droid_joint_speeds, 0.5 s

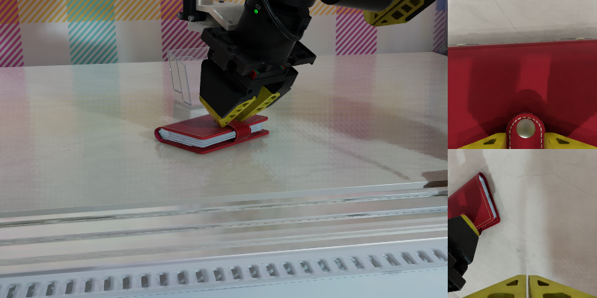R joints 2 73 47 -51 -34 -2, 236 -201 124, 18 56 -81, 21 -82 -53, 0. L joints -71 129 96 -65 -29 -108, 205 -37 30, 40 29 -87, 58 -82 0, 19. Camera -390 60 180, 94 -14 -30, -15 -99 -1

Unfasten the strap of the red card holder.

[0.00, 0.00, 0.00, 0.00, 0.00, 0.00, 1.00, -0.03, -0.72, -0.96, 0.53, -0.04, 0.59, 0.86]
